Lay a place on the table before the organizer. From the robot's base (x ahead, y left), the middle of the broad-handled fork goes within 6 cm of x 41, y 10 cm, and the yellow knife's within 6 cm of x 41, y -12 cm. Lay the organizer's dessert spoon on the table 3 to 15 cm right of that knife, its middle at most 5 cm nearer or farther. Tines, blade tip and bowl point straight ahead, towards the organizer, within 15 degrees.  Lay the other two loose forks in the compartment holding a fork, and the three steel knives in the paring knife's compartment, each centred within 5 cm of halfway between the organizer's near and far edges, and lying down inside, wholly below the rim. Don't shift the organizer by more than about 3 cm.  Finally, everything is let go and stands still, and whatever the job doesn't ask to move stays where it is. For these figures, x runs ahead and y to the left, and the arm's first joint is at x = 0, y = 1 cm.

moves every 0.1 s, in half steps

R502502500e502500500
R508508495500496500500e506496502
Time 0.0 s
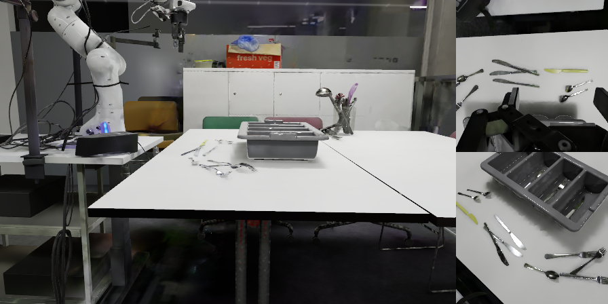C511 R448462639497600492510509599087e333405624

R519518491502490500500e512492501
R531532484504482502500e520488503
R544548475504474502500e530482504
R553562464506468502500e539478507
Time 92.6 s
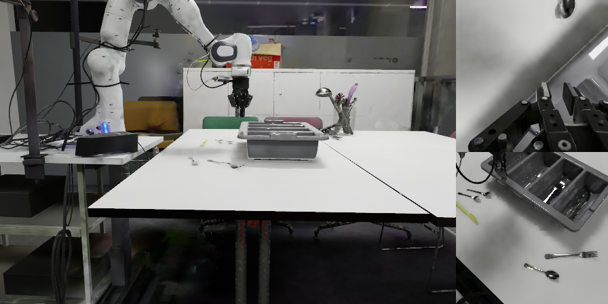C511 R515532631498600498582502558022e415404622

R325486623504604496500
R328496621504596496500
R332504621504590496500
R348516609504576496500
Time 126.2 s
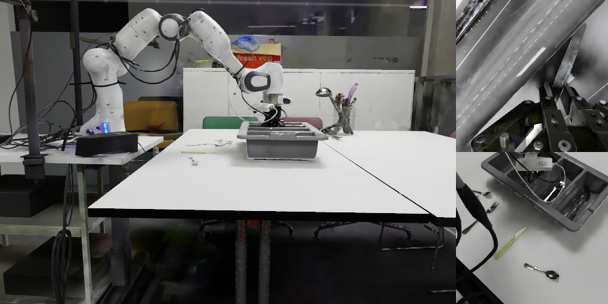C511 R554562622501600499441502581015e449440612

R488466501502536502484
R486466501502540504486
R486464501502546504487
R488456501502556504488
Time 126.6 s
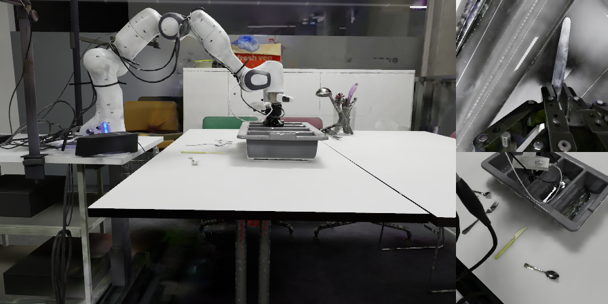C511 R555560622502600499455501589011e449439613

R490450501502562504489
R492438499502566504490
R494426498502568506490
R496406498502562506490
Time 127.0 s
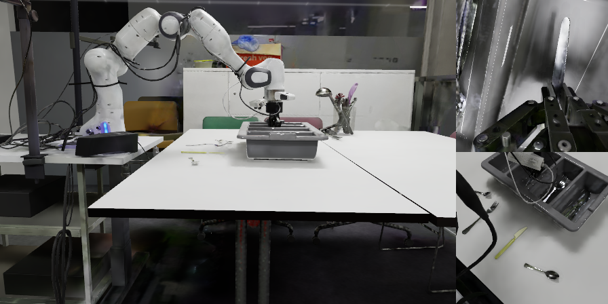C511 R556557622502600500483501599010e448438615

R498390498502554506490
R492380499500542506490
R486376499500530506490
R480382499500520506490
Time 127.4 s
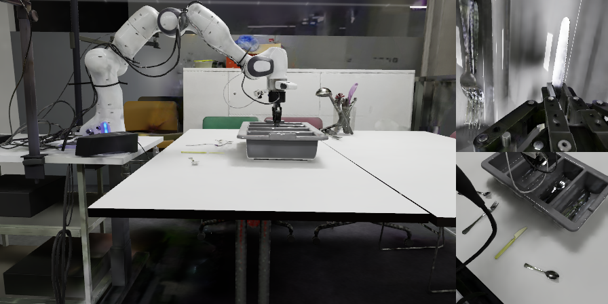C511 R559545622502600499501501600010e446434616

R478390500502514506490
R476418498502510506490
R474440498502508506490
R474460498502508506490
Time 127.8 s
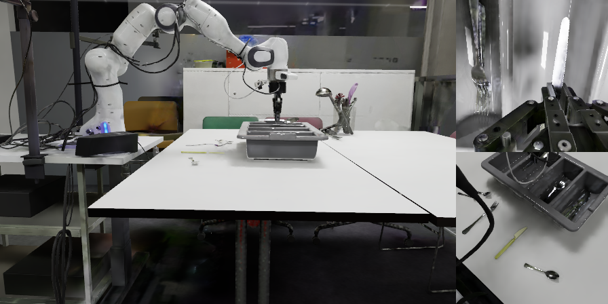C511 R559537622502600499503501600010e444431617

R474468498502508506490
R474470498502508506490
R474470500502506506490
R478470500502506504490
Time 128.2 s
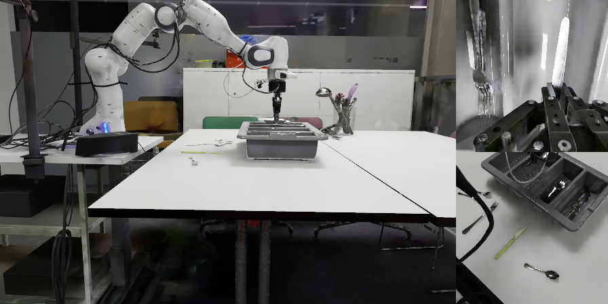C511 R558535622501600500505500600010e444430617

R482476499
R486486499
R488498499
R492504499
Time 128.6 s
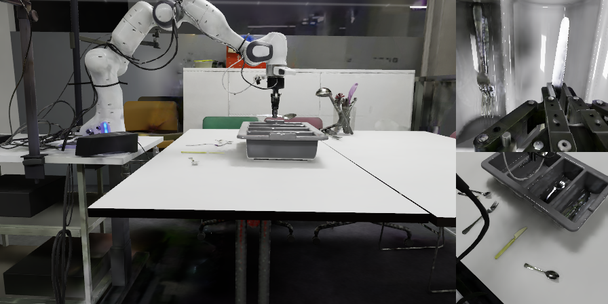C511 R555532622500600500507500600010e442427617

R498508500
R504506500
R508502499
R510500499
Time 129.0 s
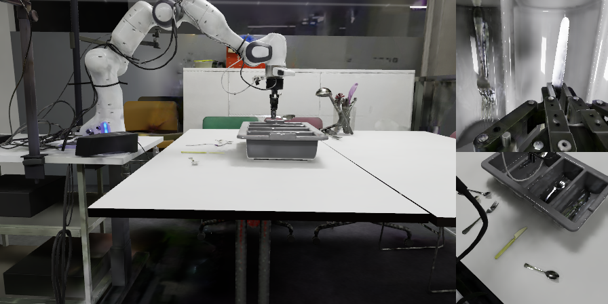C511 R555533622499600500507500600010e442427617

R510500499
R510500499
R510500499
R508500499
R506502500
R504502500
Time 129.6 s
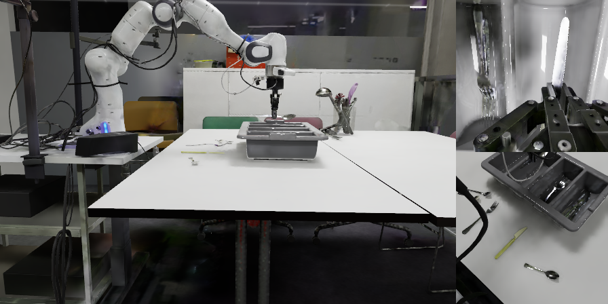C511 R555533622500600500507500600010e442427617

R504502502
hold
hold
hold
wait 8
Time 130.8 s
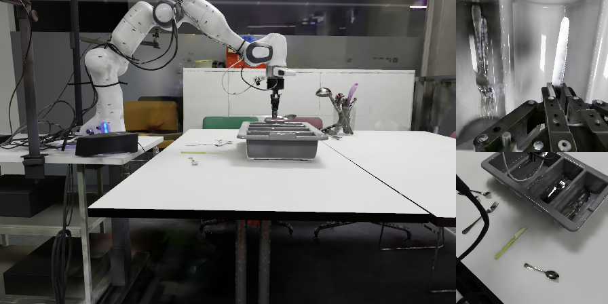C511 R556533622500600500507500600010e442427617

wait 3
R477500488
R458500477
R417500456
R375496439500502500490
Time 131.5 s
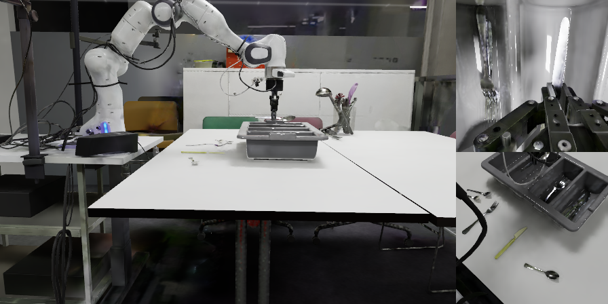C511 R553535618500600500508500600010e440425615

R338490426
R312482420500504500490
R295480419
R290480421500506500490
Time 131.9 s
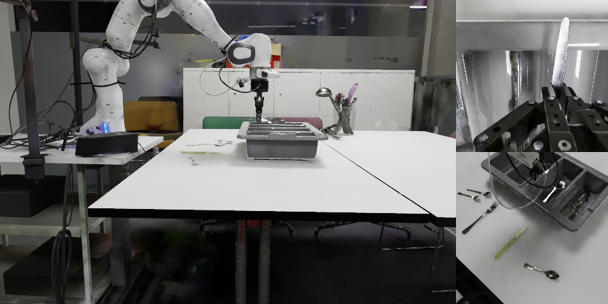C511 R534535606499600500510500600010e429414612

R290482421500506500490
R292482421500506498490
R296490421500506498490
R299496419500508496490
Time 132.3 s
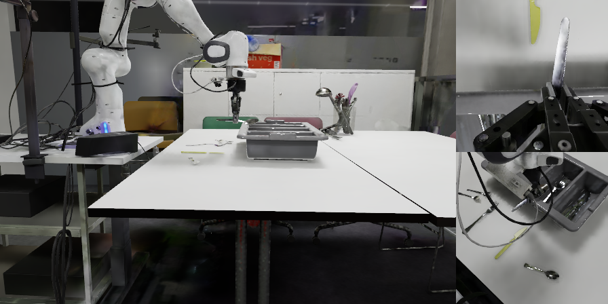C511 R509535593498600500513500599010e414403611

R314514419500508496490
R326532421500506496490
R360564430500506496490
R391592440
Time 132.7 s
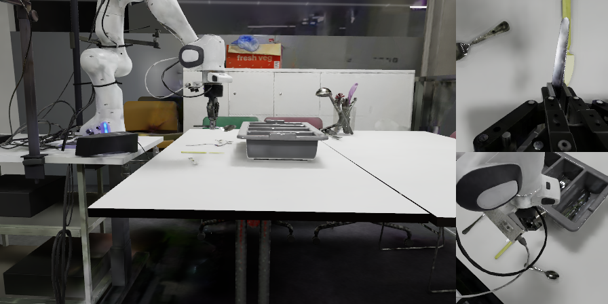C511 R488542580499600500516501599010e406400609

R425610459
R450620472
R471608484
R483590489
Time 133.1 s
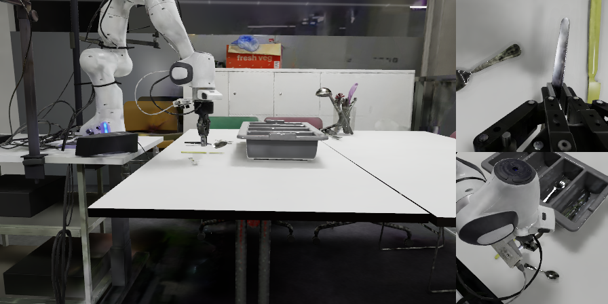C511 R480558576499600500517500599010e413404605

R489564493
R495542490
R499520490
R499506490
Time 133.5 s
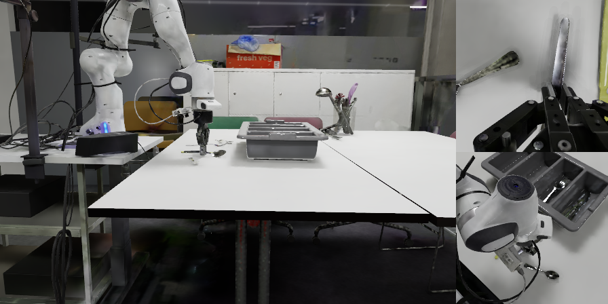C511 R480565576499600500517500599010e419408602

R495500492
R493500492
R493500492
R494500494
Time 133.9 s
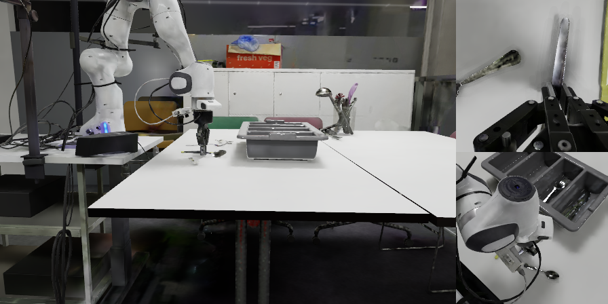C511 R480565575500600500517500599010e419408602

R494500496
R494498498
R496498502
R496498502
R496498502
R496498502
R496498502
R496498502
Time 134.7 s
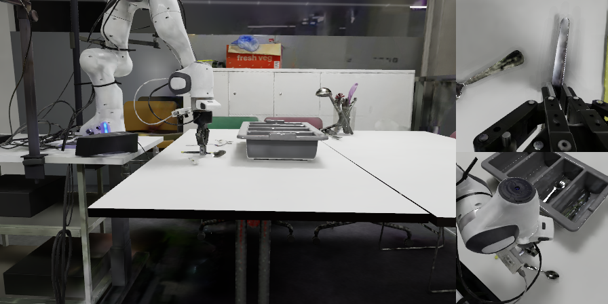C511 R480565575500600500517500599010e419408602

R496498502
R496498502
R496498502
R496496502500502500527
R496494502500502500527
R498494502500502500527
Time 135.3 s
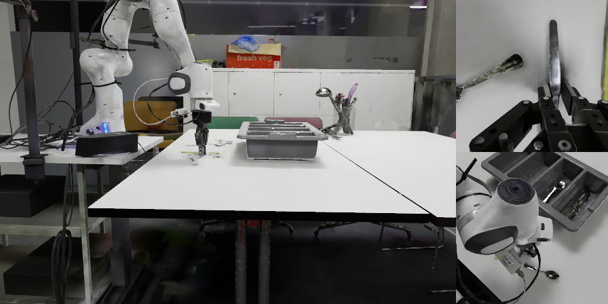C511 R479565575500600500517500598024e419408602

R504492500500502500518
R508490499500502500509
R508490499
R508492499
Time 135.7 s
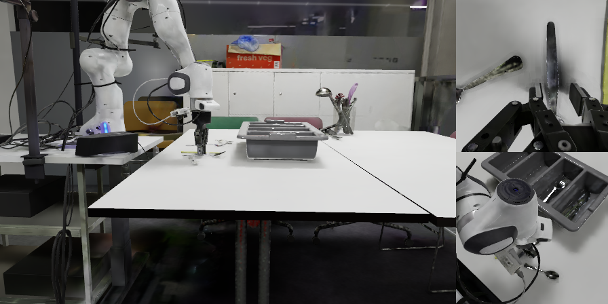C511 R479565575500600500517500598038e419408602

R506492500
R506494500
R504498500
hold
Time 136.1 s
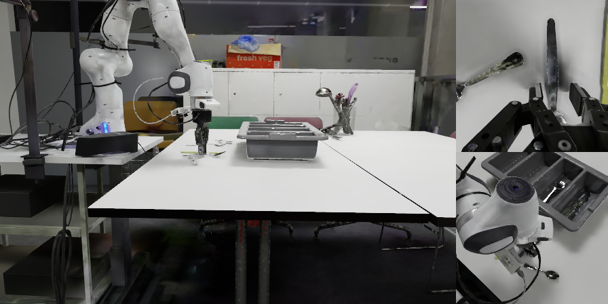C511 R479564575500600500518500598038e418407602

hold
hold
hold
hold
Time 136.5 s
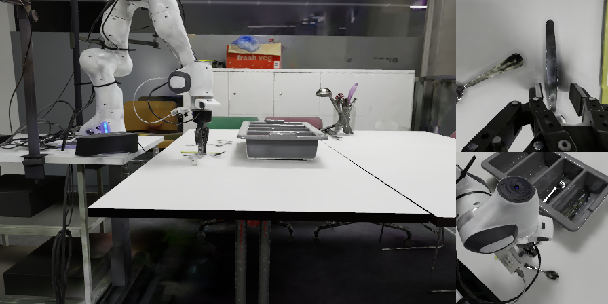C511 R479564575500600500518500598038e418407602

hold
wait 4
R500478500
R500454500
R494404504
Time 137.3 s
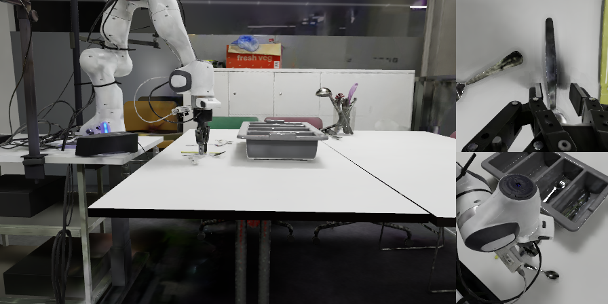C511 R480562575499600500518500598038e416406603

R486358507
R475336514
R463332519
R453364519
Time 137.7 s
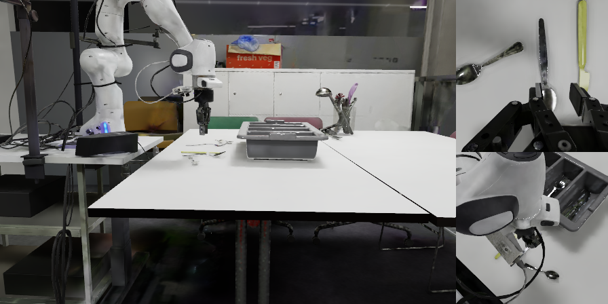C511 R480542576499600501519499598038e403398609

R451398520
R459442513
R468474506
R476494502
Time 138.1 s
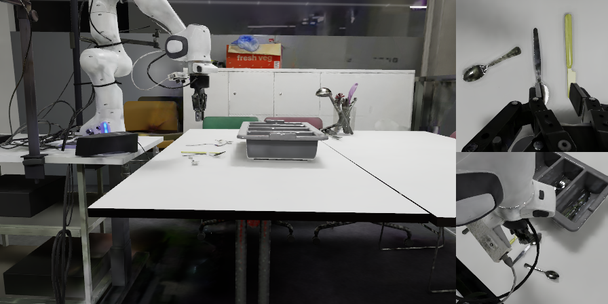C511 R476532578500600502519499598038e391395614

R482502499
R488502499
R496498498
R502496498
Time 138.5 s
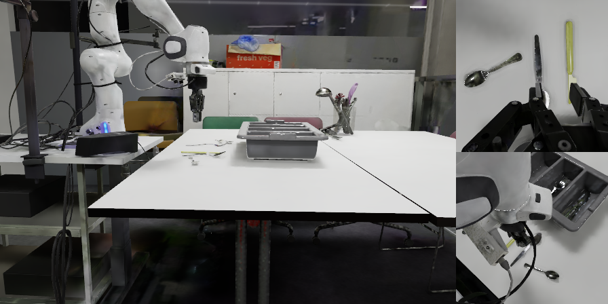C511 R474532578498600501518500598038e390394614

R504496498
R504498498
R504500498
R504502498
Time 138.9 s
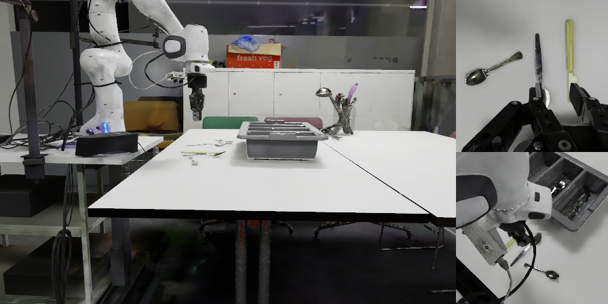C511 R474532578499600500518500598038e389394614

hold
hold
hold
hold
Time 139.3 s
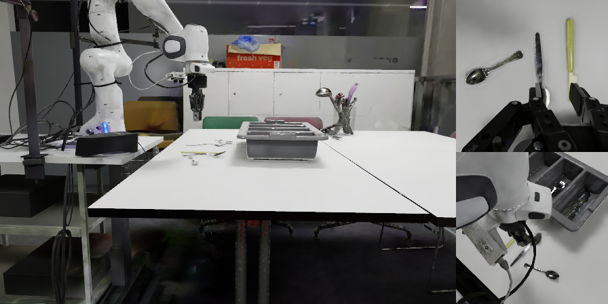C511 R475532578500600500518500598038e389394614

hold
hold
hold
hold
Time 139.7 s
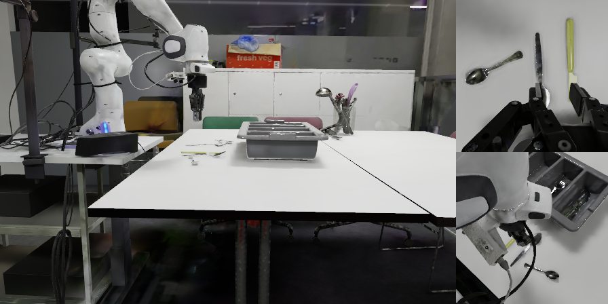C511 R475532578500600500518500598038e389394614

hold
hold
hold
hold
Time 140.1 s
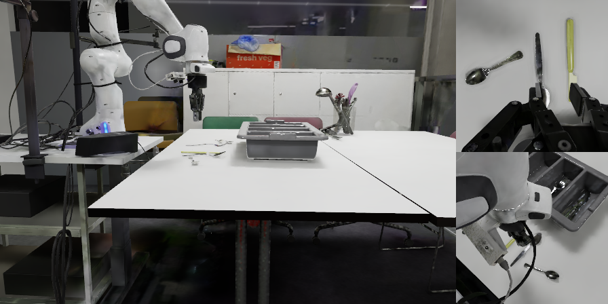C511 R474532578500600500518500598038e389394614

hold
hold
hold
hold
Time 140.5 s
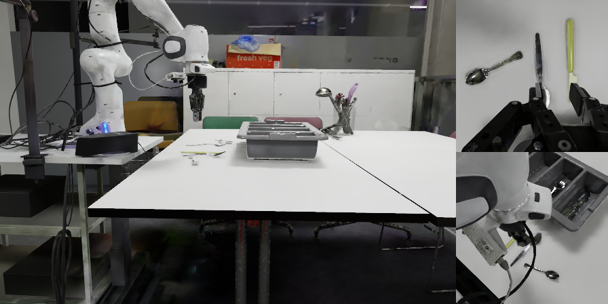C511 R474532578500600500518500598038e389394614

done
